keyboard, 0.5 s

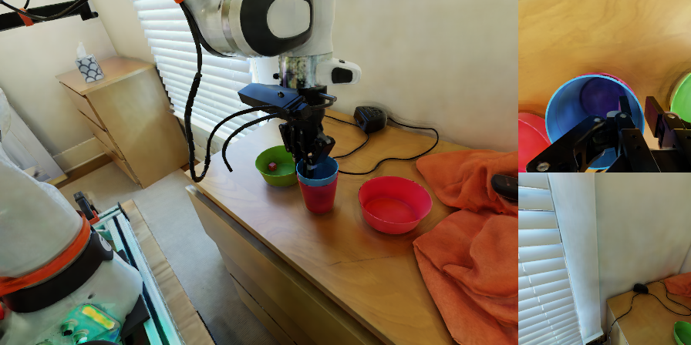R 29 349 434, -10 98 -17, -54 9 84, 22. Camera 422, -11 61 79, 98 18 0

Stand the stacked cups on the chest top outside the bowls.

> r19 z27
